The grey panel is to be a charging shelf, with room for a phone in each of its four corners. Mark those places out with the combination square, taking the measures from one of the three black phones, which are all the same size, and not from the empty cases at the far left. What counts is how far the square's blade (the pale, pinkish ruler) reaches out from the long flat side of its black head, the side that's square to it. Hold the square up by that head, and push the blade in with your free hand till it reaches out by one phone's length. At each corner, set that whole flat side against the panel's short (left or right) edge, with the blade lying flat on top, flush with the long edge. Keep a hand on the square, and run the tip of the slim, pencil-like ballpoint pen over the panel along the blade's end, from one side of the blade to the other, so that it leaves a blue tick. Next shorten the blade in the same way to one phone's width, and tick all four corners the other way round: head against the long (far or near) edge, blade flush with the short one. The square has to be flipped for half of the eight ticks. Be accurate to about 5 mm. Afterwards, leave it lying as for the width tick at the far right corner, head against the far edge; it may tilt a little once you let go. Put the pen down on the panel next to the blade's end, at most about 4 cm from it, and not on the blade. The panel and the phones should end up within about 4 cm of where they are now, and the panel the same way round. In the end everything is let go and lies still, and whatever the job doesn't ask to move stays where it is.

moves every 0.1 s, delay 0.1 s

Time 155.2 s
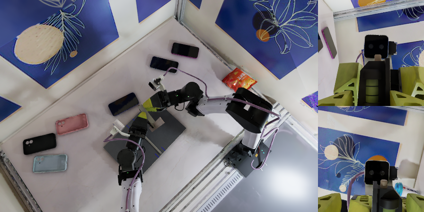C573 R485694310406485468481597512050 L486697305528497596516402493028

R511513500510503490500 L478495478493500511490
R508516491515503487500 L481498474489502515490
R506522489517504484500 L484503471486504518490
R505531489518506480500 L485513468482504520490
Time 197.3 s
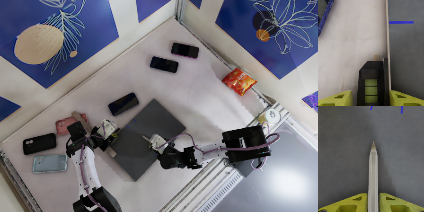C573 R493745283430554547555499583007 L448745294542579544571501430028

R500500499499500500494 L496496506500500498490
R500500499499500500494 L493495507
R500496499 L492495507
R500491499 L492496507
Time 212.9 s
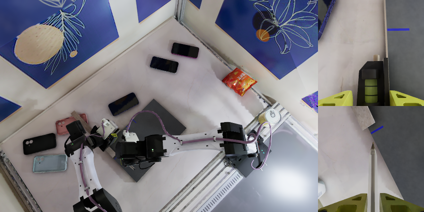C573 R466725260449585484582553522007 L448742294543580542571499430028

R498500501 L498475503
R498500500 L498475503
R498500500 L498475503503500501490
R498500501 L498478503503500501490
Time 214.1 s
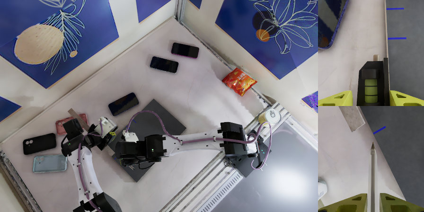C573 R466725260448584484581554522007 L448735294542580544571501430028

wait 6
L501502499
R503501502 L501501499500499500490
R505501504 L502501498500497500490
R515501513 L505499496500491500490
R524502522500500498494 L506496496500486500490
R532499532 L505492498501481501490
R531493535 L503491503502479503490
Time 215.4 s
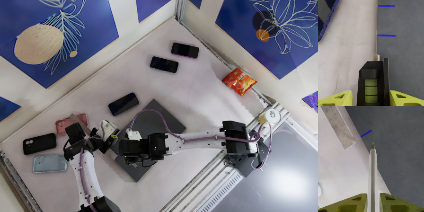C573 R470727264450585485583552520007 L450735290541579545576498435028

R529492529500498501494 L501493505502480504490
R529494525499497500494 L503496507502479504490
R530497525499497500494 L503498507502478504490
R531500524499497499494 L502499506501478504490
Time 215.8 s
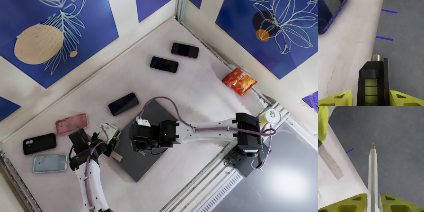C573 R479725275450585486583552518007 L452733288533579552586498449028

R533499527499497499494 L500497507502477504490
R533498527499496499494 L498495508503476504490
R533499524498496499494 L498496507503477504490
R535500524498496498494 L498495507503476505490
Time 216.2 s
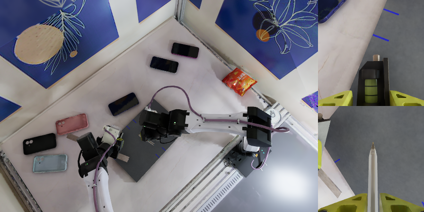C573 R487724285450585487584552517007 L455732285523580555594497465028

R537502523498495497494 L497495507503476505490
R537503521498495496494 L497496507503476505490
R540504521497495495494 L496495507504475505490
R543505521497495495494 L496495506504473505490
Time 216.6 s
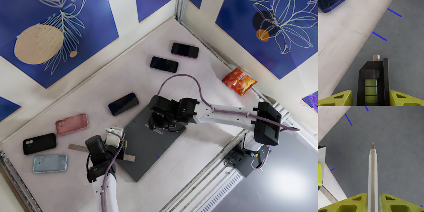C573 R495723296448585488583553516007 L458732284513581557598497482028

R540506516497495495494 L495495506504475505490
R541505516496495494494 L495494506505472505490
R540505516496495495494 L495494506505469506490
R540505515495495495494 L496494504505466506490
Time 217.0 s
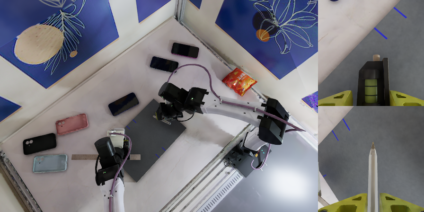C573 R503722306449585488584552516007 L461732282502582557600497501028

R538505512495495495494 L497493503505465505490
R531505502495495495494 L495492503506463505490
R526505496495494495494 L493493502506462506490
R520504491495495496494 L493494500505461506490
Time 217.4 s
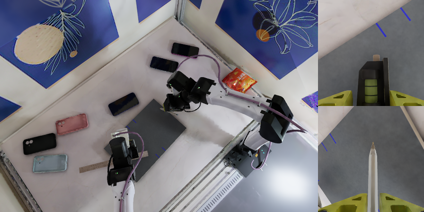C573 R511722315451586488585551515007 L465732281488583555597497525028

R517503490495496496494 L493495497504461506490
R514503489495496497494 L493495495503461506490
R513502489495497497494 L493494495503461506490
R512502489495497497494 L493493497503461507490
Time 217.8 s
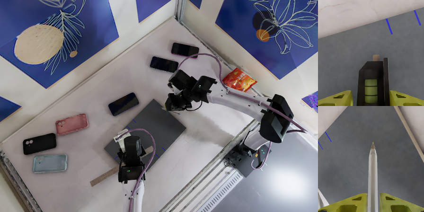C573 R512723315452587487585550517007 L468732279474583549586497551028

R512502489495498497494 L493496498503461507490
R511502491496498497494 L493503495500461507490
R508503493497499498494 L494508491498461507490
R505503496 L494509489497462508490
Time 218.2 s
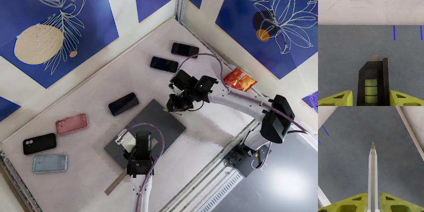C573 R514722313453587484585550517007 L471729279462583541567494574028

R503503498 L496508488497463509490
L496508487497463510490
L496508486496464510490
L496509485495465511490
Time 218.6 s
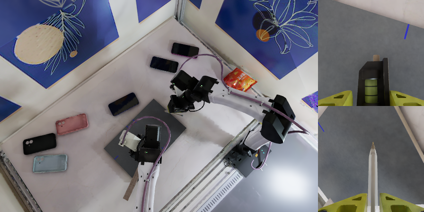C573 R515723312454587482586549517007 L474729279455585527541493591028

L496509484494466511490
L496510482493469512490
L495510481492472513490
L494510481492476513490
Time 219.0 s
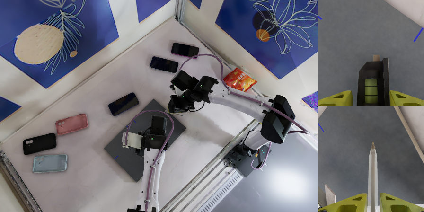C573 R516723312454587482586549517007 L477731279452587512512493599028

L494509482492480513490
L493513483491485513490
L494517484491488513490
L493522485491492512490
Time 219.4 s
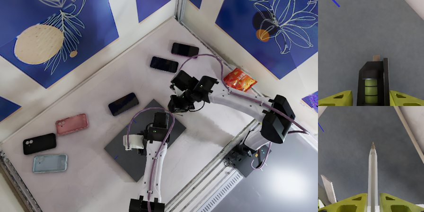C573 R516723312454587482586549517007 L478732278451587502493494600028

L493523486491496512490
L493521487491498512490
L493521488491499511490
L493521488491500511490
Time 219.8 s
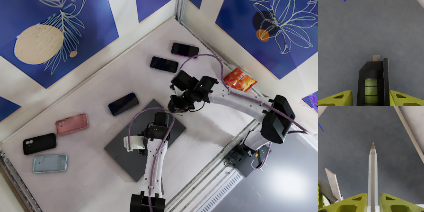C573 R516723312454587482586549517007 L478735277451587498488495599028

L493522488491500511490
L493523488492500511490
L493525488492500511490
L493525488492501511490
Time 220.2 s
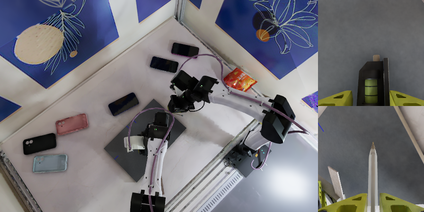C573 R516723312454587482586549517007 L478736277451587498487495599028

L493523489492501511490
L493520490492501511490
L493518490492501511490
L493517489492501511490
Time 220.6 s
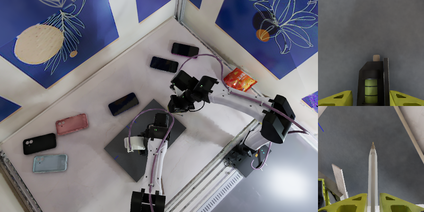C573 R516723312454587482586549517007 L478738277451587498487495599028

L493517489492501511490
L493516489492501511490
L493514489492501511490
L491506492495501510490
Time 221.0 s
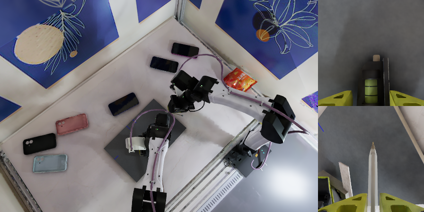C573 R516723312454587482586549517007 L479742276449586495487498599028

L490499495497500508490
L490498495497500506490
L492498496497500504490
L495497496498500502490
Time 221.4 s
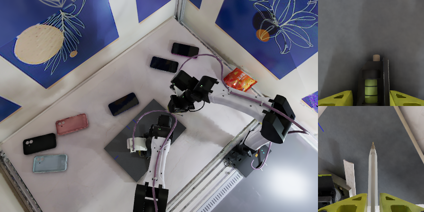C573 R516723312454587482586549517007 L477743275444583494488499599028

L498497497
L499497498
L499498499
L499498500
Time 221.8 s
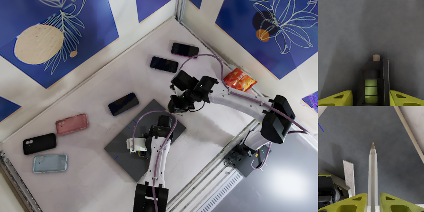C573 R516723312454587482586549517007 L477743274443582493488501599028

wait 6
L500499500
L500500500
L500501500500500500523
L500502501500500500523
L500502501501500500521
L501503502
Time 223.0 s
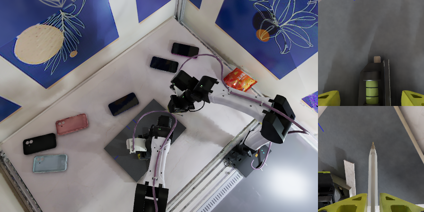C573 R516723312454587482586549517007 L477743274442581492489502599050

L501499502
L502496502
L502486503
L502477503
L502471505502502498500
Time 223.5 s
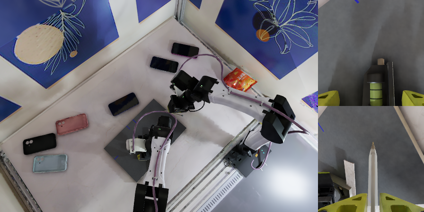C573 R516723312454587482586549517007 L476742273441580490489504599050

L503468507504504498500
L503473507504509498500
L503479508503514498500
L503488508501519499500
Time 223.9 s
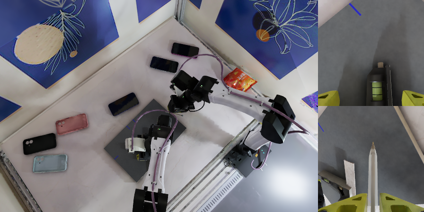C573 R516723312454587482586549517007 L476735273441580492492504600050

L504496510501524498500
L506499514502527498500
L507498519504529497500
L508495523506530497500
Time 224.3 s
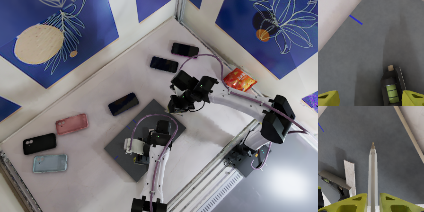C573 R516723312454587482586549517007 L475734269440580498512512599050

L509495525507531497500
L510495526506532497500
L510495527506532497500
L510495528506532496500
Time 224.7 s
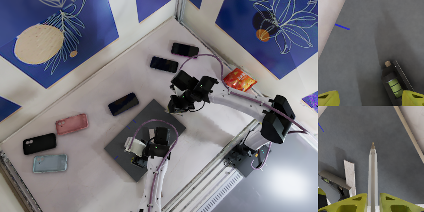C573 R516723312454587482586549517007 L475734269442581511539515591050

L510495527507532495500
L510495527507532494500
L511494528507532494500
L513493529507532494500
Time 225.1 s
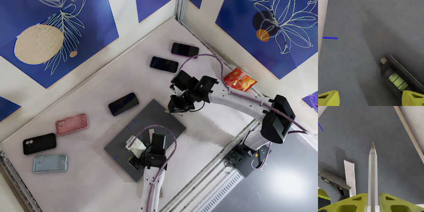C573 R516723312454587482586549517007 L474735269448582522562519576050

L514492530507533494500
L514492529507533494500
L514490529507533494500
L514490529508534493500
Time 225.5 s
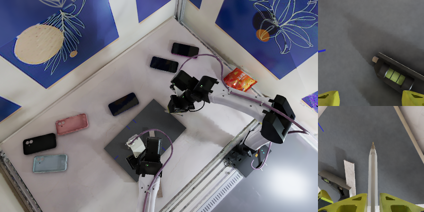C573 R516723312454587482586549517007 L474736269457585530580521556050

L515489528508534493500
L515488528508535493500
L516487528509535494500
L516486528509535494500
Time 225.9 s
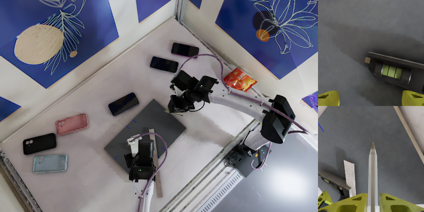C573 R516723312454587482586549517007 L474737270469588535593520531050

L516486527509535494500
L516485528509536494500
L516485527510536494500
L516483527510536493500
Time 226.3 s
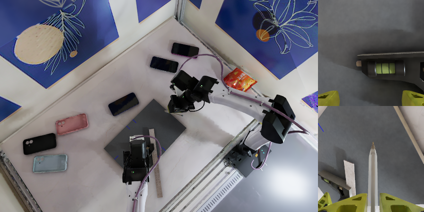C573 R516723312454587482586549517007 L475738270482591537598517504050

L517482527510536493500
L517482527510536493500
L517481527509536494500
L516483526508536494500
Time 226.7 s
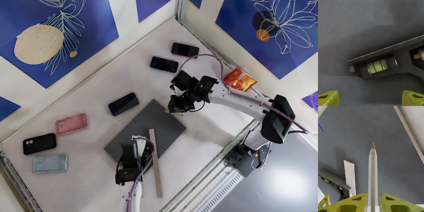C573 R516723312454587482586549517007 L475737270496592538596514476050

L516488524506536493500
L515493520505536493500
L516495518504536493500
L516494517504536493500
